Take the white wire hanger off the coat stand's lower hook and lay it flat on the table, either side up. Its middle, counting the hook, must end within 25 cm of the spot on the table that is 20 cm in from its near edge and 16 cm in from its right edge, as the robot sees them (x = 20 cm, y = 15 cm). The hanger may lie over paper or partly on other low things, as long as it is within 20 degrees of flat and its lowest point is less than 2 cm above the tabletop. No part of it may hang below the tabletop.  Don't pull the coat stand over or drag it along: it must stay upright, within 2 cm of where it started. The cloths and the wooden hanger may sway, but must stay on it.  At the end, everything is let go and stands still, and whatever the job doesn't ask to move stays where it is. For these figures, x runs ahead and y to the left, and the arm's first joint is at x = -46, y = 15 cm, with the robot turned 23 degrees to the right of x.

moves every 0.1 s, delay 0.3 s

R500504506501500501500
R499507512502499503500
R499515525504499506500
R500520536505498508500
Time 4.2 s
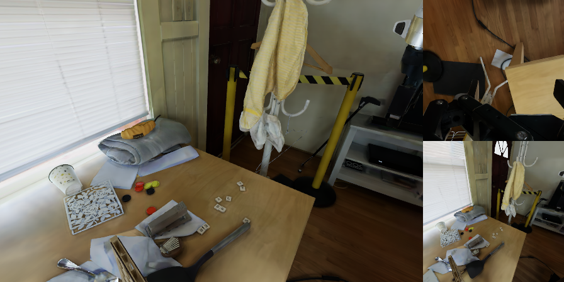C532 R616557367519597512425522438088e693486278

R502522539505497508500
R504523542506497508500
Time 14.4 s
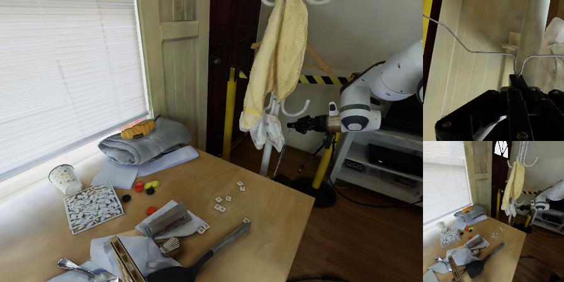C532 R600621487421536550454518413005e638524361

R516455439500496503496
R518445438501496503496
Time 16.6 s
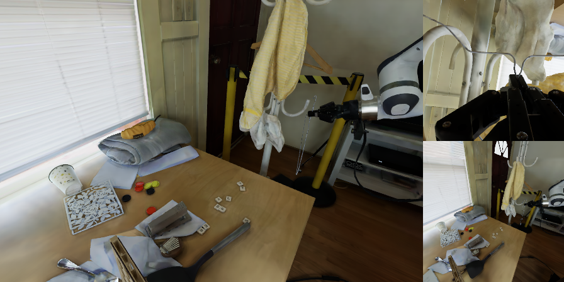C532 R607594460418534545458516411005e654494340

R500503503
R500503503
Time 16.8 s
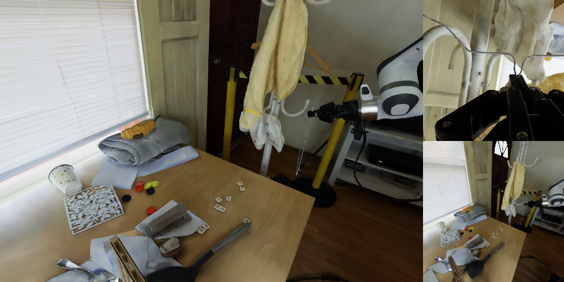C532 R607595459418534545458516411005e654494340

R500502503
R500501504
R500500504
R500499504
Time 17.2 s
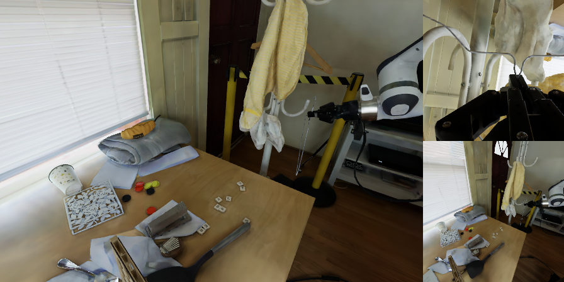C532 R607595459418535545458516411005e654495340

R499499503
R499499502
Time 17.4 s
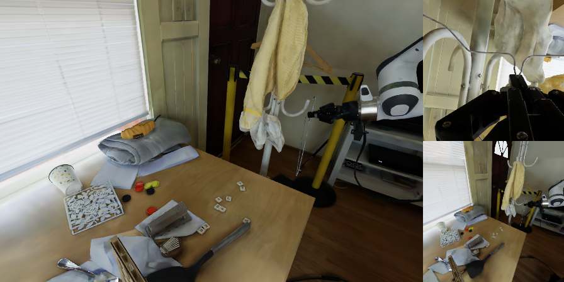C532 R607595460418535545458516411005e654495340

hold
hold
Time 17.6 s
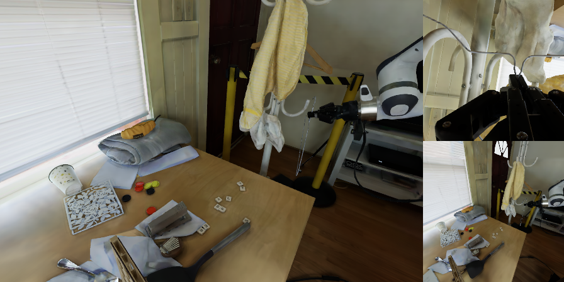C532 R607595460418535545458516411005e654495341

hold
hold
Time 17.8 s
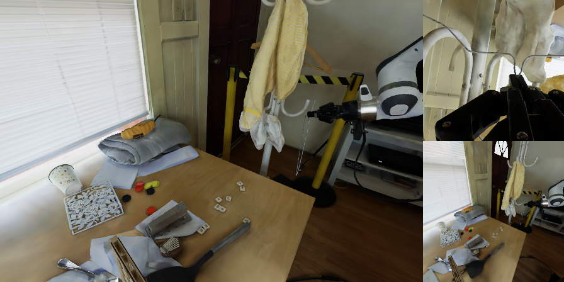C532 R607595460418535545458516411005e654495341

R496500495498501498496
R492499490496501496496
R483499478493503491496
R475497467490503486496
R475493466491503487496
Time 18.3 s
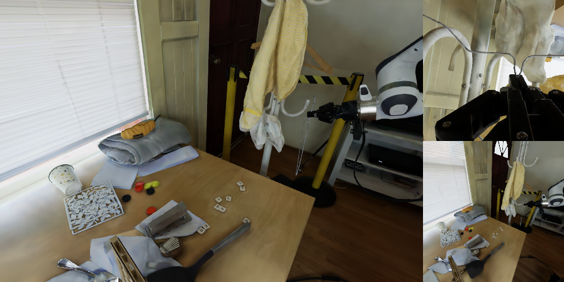C532 R606596460418535545458516411005e653495340

R474490461490503487496
R477492458489504486496
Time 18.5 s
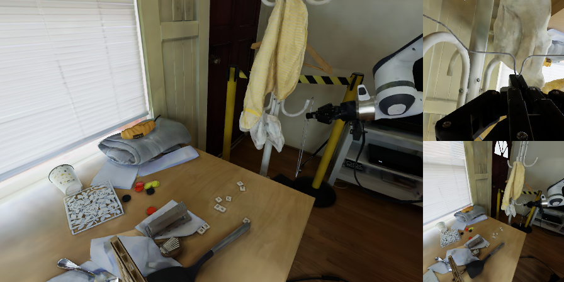C532 R604597458421542545458515411005e653494338

R484495461490504487496
R482500458490504486496
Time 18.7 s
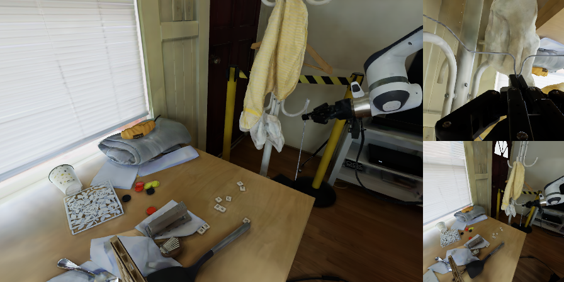C532 R598596454425550543458514410005e654492334

R482505455489504485496
R486507460490503487496
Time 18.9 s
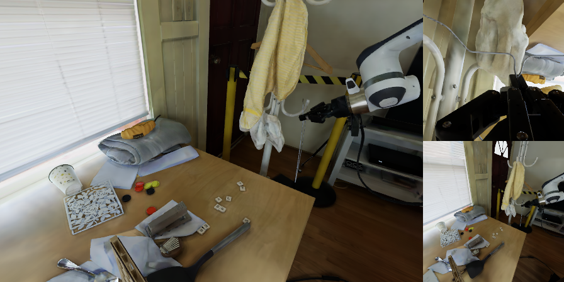C532 R594596450430557542457513411005e655490331

R484510460490504487496
R484513460490504486496
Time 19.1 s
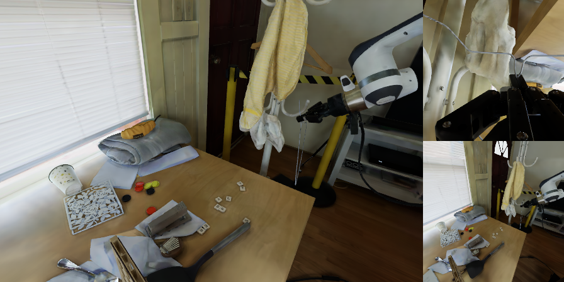C532 R590596445435564540457512411005e655489328

R488512464491504487496
R485513462491504486496
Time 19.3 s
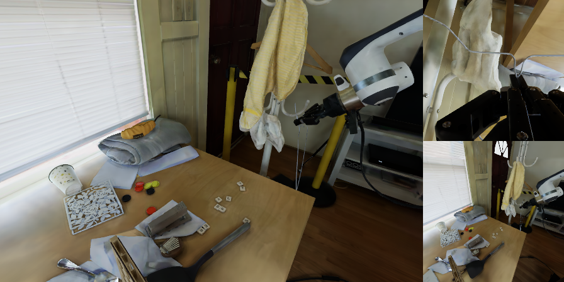C532 R586598440439570537457510410005e654489327

R484514461490505485496
R487513467492505487496
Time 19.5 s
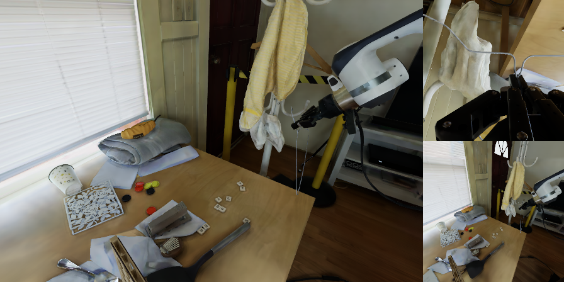C532 R583600435445576534456508410005e653489325

R486514467492505486496
R485517467491505484496
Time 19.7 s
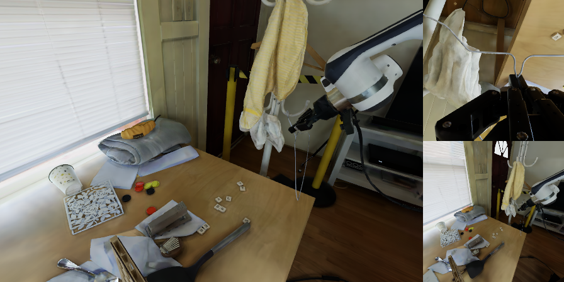C532 R580602430451582530456507410005e652489324

R488516471492505486496
R485517470491505485496e483506489
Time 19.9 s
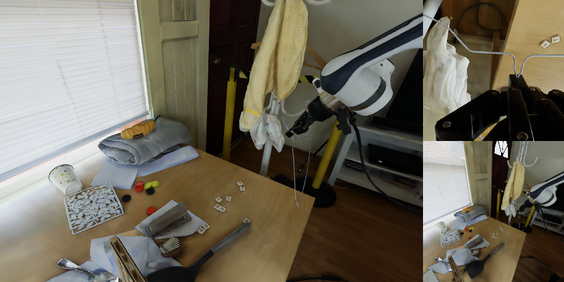C532 R576603425457586527455506411005e650489322

R481516470491505484496e477509489
R483513476492505486496
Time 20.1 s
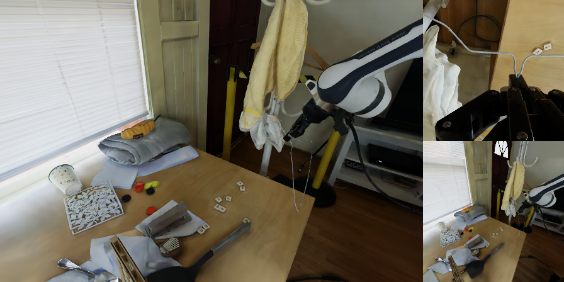C532 R573606420464590523454505411004e648489320

R480513476492505486496
R479516475492504485496
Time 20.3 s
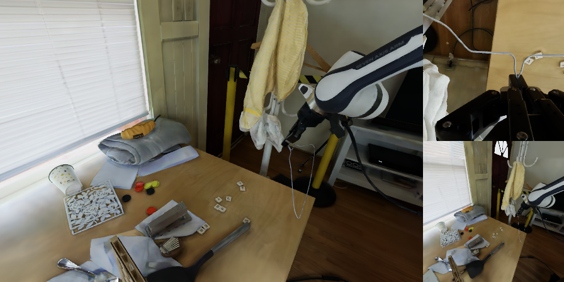C532 R571609415471594519453504412004e646490319

R481514478493504485496
R480518479494503485496
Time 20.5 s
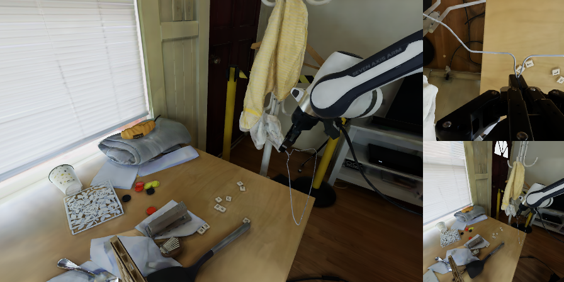C532 R568611410477596515452502413004e642492318

R479522479495503486496
R478526478495503486496
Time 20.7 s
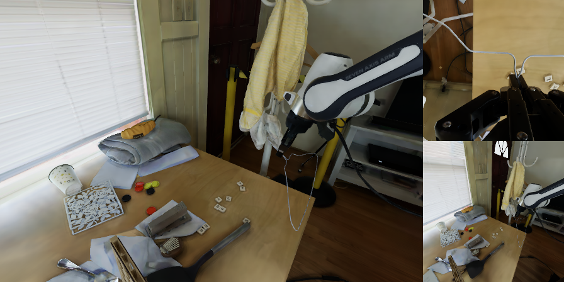C532 R564614405484598510451501413004e638494316

R477529476495503486496
R476530476495503486496
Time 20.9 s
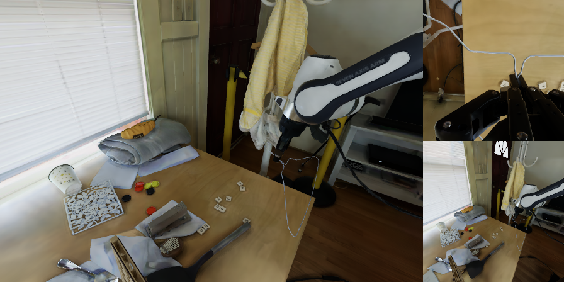C532 R562617402490599506450500414004e634497315

R475531476494503487496
R481521486496503490496e476525504
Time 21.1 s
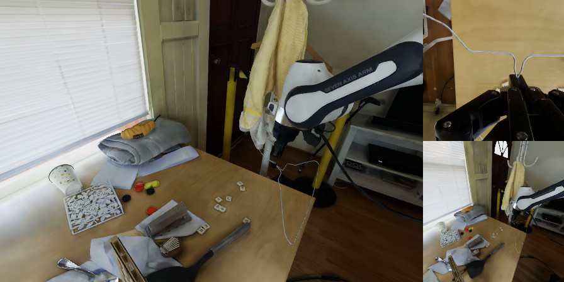C532 R559621397497600502449500414004e629501314

R480521486496503491496
R480521484495503490496
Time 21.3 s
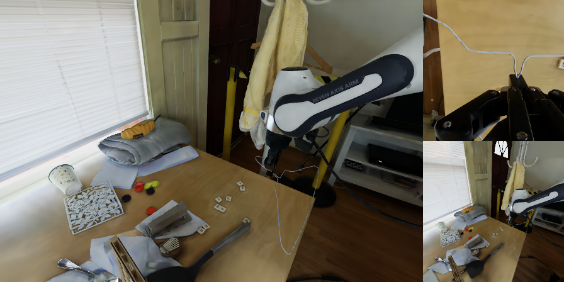C532 R556626392504600499448501414004e624505314

R477523480494503489496
R481517486496503491496
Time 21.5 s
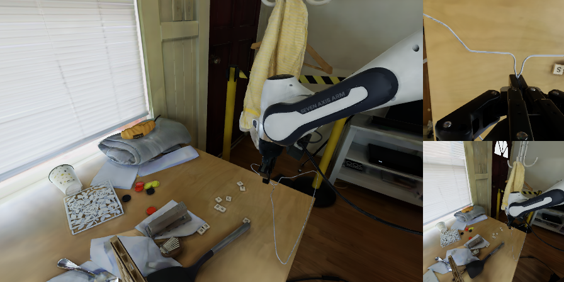C532 R553630390508600497447501415004e620509314

R480521486497502491496
R481522486497502491496
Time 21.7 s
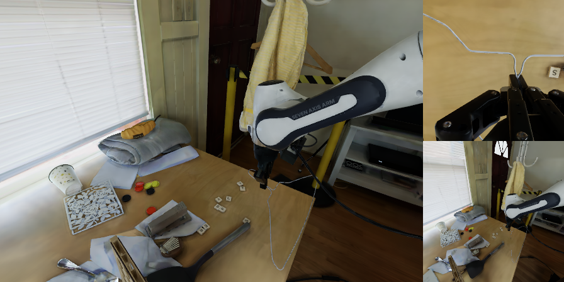C532 R550634386512599492446500416004e617513315

R481522485497503492496
R483517489497502493496
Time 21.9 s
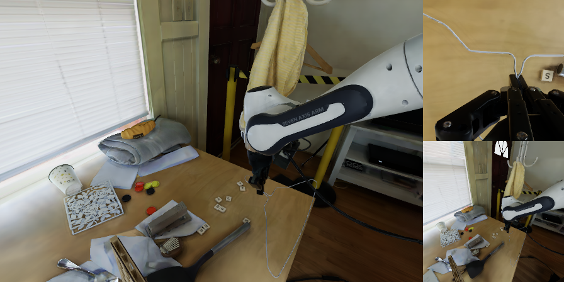C532 R548637383517598490446501416004e614517316

R486516493498502495496
R489514497499502497496
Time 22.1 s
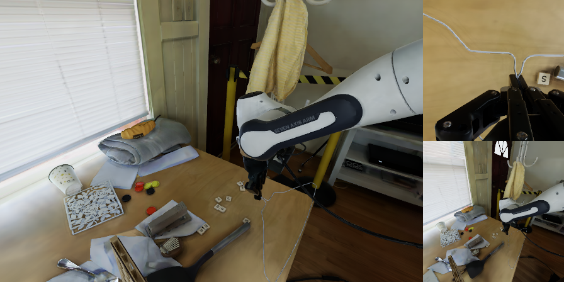C532 R546641381521597488445501416004e612521317

R491513498
R492511497
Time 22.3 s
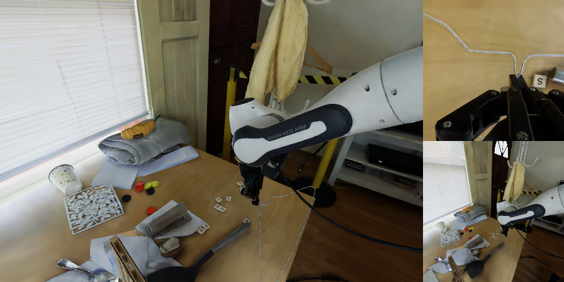C532 R545644379524596487445502416004e610525318

R492508496
R491505496
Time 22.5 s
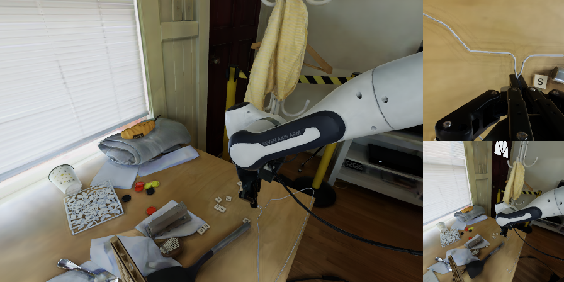C532 R544647379525596487445502416004e609528318

R492504496
R492505497
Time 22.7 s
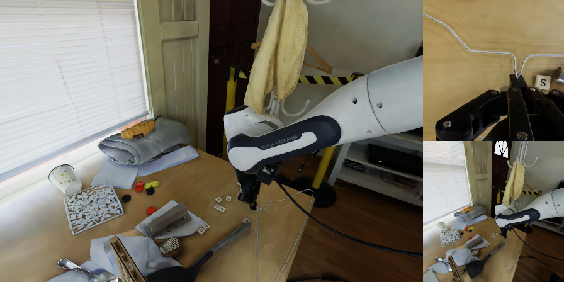C532 R544649379525596486445503416004e608529319

R493506497
R493504498
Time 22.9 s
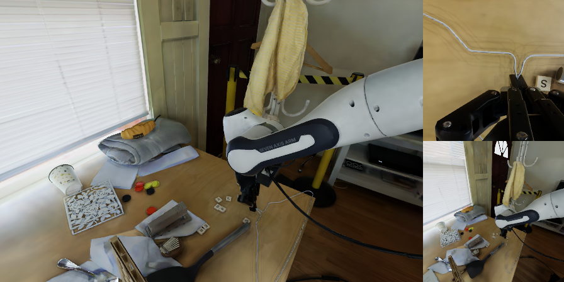C532 R544650379526596486445503416004e608530319

R492502499e500503505
R491500499e500502504
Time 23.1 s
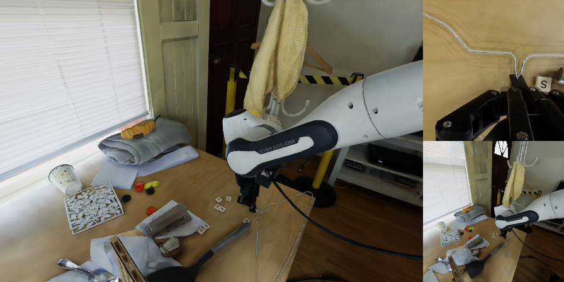C532 R544651379526596486445503416004e607531319

R492498500
R493497501
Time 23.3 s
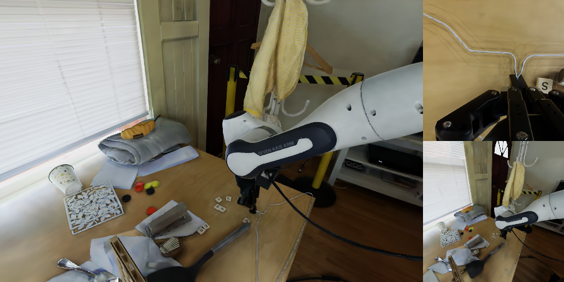C532 R544652378526595485445502416004e607531319

R494496501
R495497500
